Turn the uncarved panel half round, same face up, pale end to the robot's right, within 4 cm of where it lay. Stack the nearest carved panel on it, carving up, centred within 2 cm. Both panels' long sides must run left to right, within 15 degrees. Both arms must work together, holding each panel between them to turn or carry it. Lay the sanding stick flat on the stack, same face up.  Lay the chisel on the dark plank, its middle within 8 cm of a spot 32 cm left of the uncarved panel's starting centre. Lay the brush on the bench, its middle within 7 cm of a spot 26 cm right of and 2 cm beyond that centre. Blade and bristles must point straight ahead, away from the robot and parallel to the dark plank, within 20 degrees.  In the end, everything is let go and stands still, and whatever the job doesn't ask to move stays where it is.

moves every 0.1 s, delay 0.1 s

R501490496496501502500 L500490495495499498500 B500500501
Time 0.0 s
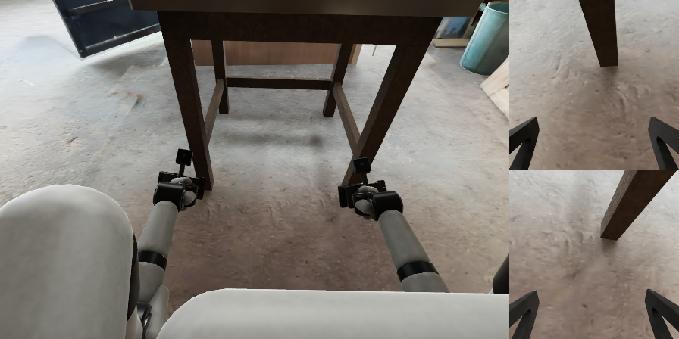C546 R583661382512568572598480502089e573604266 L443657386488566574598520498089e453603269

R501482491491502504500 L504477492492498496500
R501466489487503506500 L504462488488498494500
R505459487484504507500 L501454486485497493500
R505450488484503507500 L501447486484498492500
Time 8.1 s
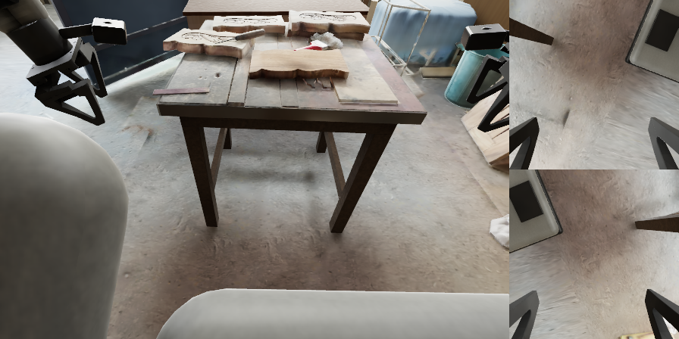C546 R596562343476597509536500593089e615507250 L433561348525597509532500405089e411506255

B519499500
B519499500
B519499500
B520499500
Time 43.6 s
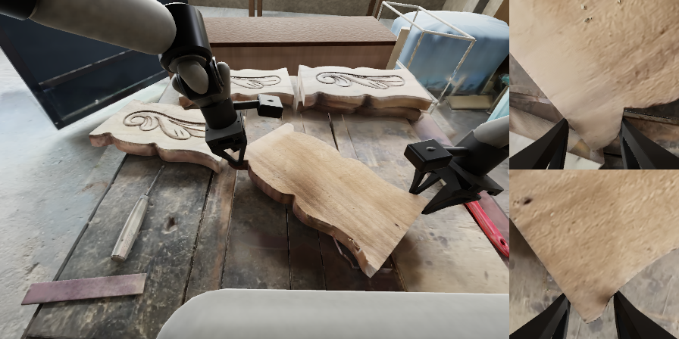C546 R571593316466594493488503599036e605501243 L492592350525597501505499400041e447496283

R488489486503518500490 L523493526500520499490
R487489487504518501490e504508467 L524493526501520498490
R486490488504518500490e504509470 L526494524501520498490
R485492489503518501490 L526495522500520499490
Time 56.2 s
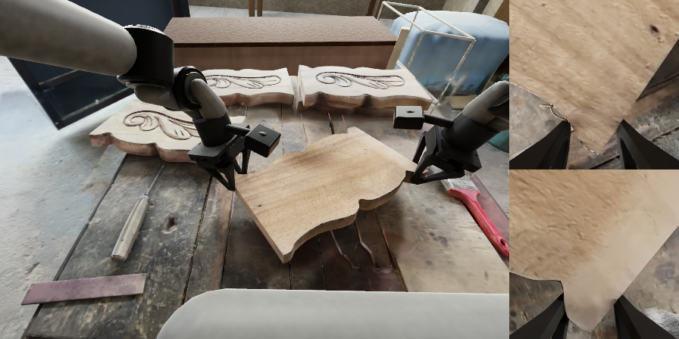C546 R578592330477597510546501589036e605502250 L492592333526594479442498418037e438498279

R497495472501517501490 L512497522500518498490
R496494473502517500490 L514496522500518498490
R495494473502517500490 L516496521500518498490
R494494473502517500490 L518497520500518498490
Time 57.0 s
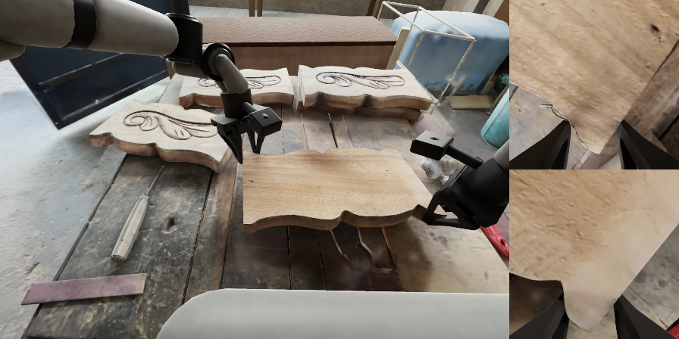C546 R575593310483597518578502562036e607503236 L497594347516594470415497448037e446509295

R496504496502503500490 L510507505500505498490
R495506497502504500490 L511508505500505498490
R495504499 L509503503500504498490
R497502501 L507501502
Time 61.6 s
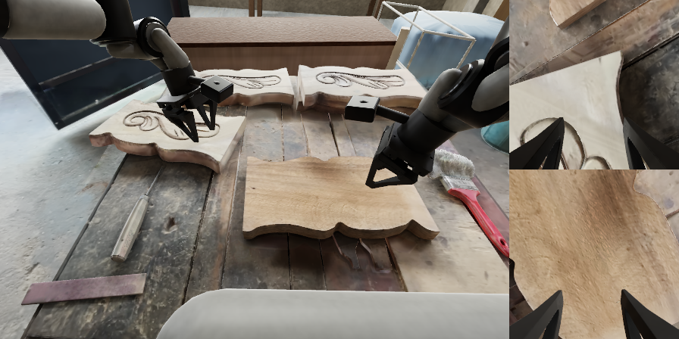C546 R549584331476596513545500589048e601499261 L469586358527595484450499413048e435507285

R473502519500487501505 L474500506501487500505
R471502521499487501505 L471500506500485500505
R475500521500489500500 L471500506500486501500
R472501517500487500500 L470502505500486501500
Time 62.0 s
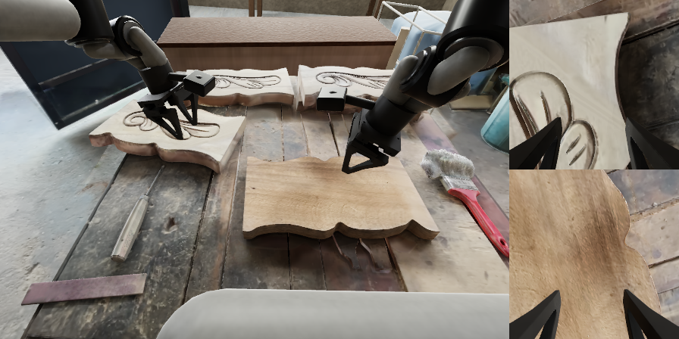C546 R540584338474596509532500595052e597500270 L461585361529595489464500407052e433507283

R472502520500486500500e489510529 L470502505500485501500
R475501520500488501500e490511526 L472502504500486501500
R473503517499488501500 L471502504500486501500
R472503520499487500500 L470502505500485500500
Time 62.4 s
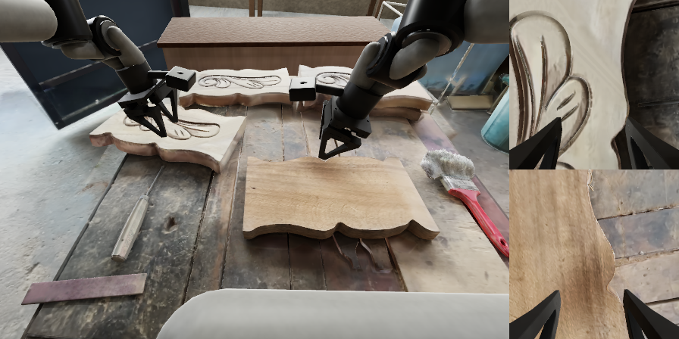C546 R531584346472596505516500599052e593503280 L452586363529595494481500402052e431507281

R475503518499489500500 L471502504500486500500
R472500518500488501500 L471503504499486500500
R471501520500486501500 L469502505499484501500
R474501519500488501500 L472502504499486501500
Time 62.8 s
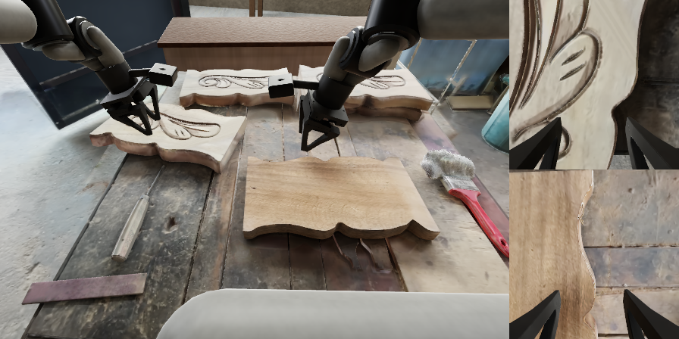C546 R522584354472596500500500600052e586506288 L441586366529596499500499400052e430507280

R472502517499488501500 L473501504500487501500e493505497
R471502519499487500500 L471502505500485500500e493506498
R474502518500489500500 L471503503500486501500
R471502516500488501505 L471503504499486501505
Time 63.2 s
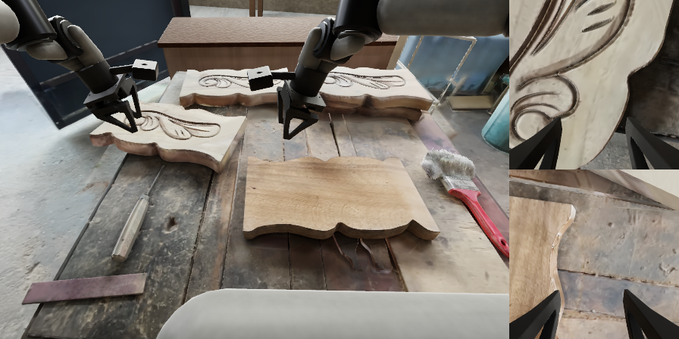C546 R513585362472596496485500599052e578510296 L431587368527596505518499402052e428509280

R470502519500486501505 L470501505499485500505
R475501518500488501500 L474501505500487500500
R473502515499488501500 L476502504500487500500
R473502516499488500500 L476501505500487500500
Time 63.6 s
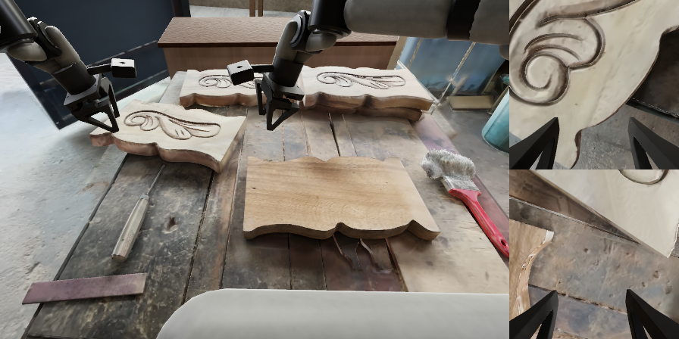C546 R503585371472596491467499594057e568515303 L418587370525596510538499408056e428510281

R475502516499489500500 L475500505500487501500
R481503506499492500500e483513509 L487501504500493500500
R484503505499494500500e486512507 L492501504500494500500
R487502506499494500500 L490501503499494499500
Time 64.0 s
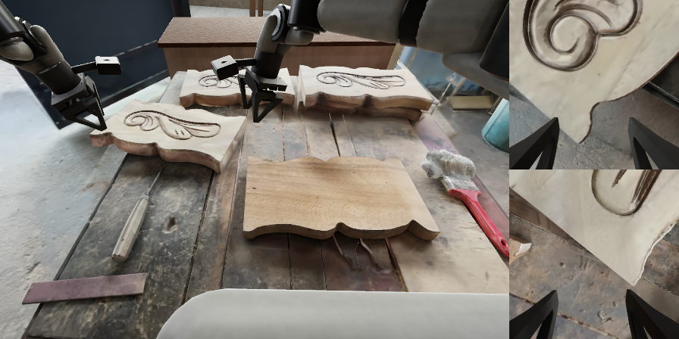C546 R497585375473596488458499591057e560519307 L413587371523597512548500412056e428511282

R488502507499495501500 L488501503500493500500
R487502504499495501500 L490502502500495500500
R490502504500496500500 L494502501499496499500
R492501503500497500500 L494501502499496499500
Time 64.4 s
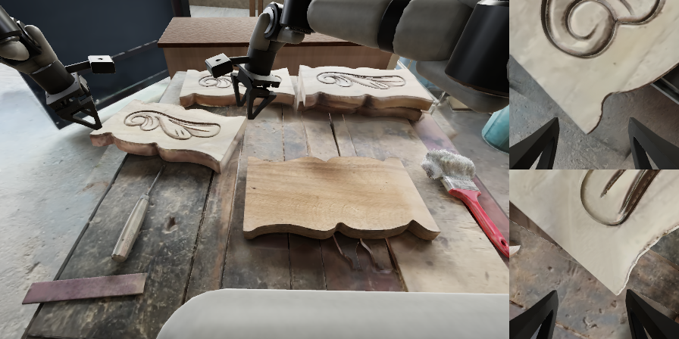C546 R493585379474596487453499588057e555522308 L409587372522597514554500416056e429512284

R492500502499497500500 L495500502500496500500
R493500503499496500500 L495501501500497500500
R492502503500496500500 L495501501499497500500
R493502500 L496501501
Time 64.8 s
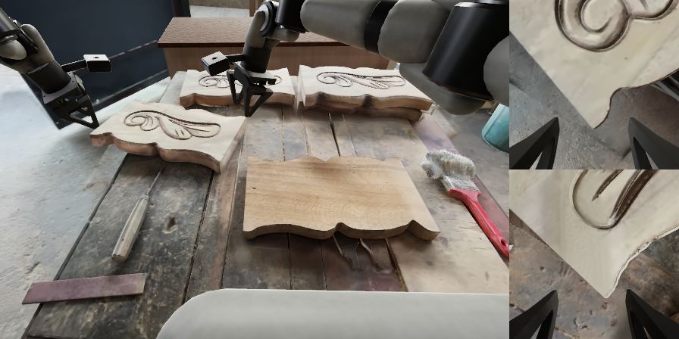C546 R491585381474596486450499587057e551523309 L406587373521597515557500418056e429513284

R496501498
R498500499e495497499
Re495497499
hold
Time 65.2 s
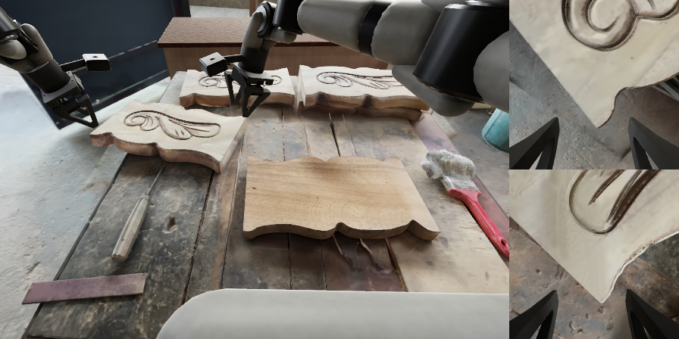C546 R491585381474595486450499587057e550523309 L406587373521597515558500418056e429513285

R497499499
R498499499
hold
hold
hold
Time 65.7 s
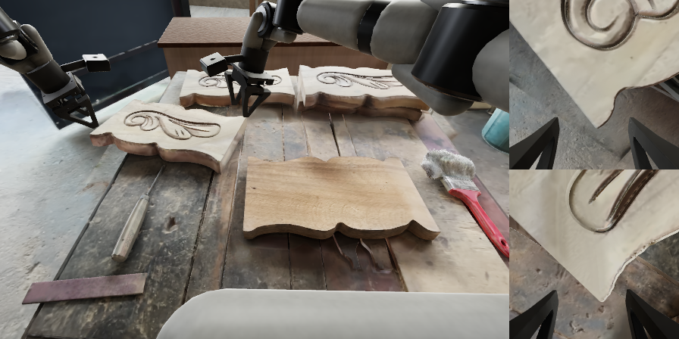C546 R491585381474595486450499586057e549523309 L406588373521597515558500419056e429513285

hold
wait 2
R500508501 L500508499501499500500
R500516502 L501516499
R499521502 L501521498500498500500
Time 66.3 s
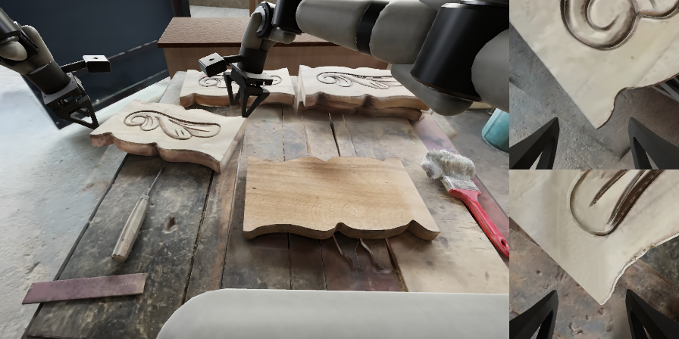C546 R489586380474595486448499586057e549524309 L407590373521597515558500419056e429514286

R501522502 L501518498
R501518503 L501514499
R499512502 L501510499
R499510501499500500500 L501509499
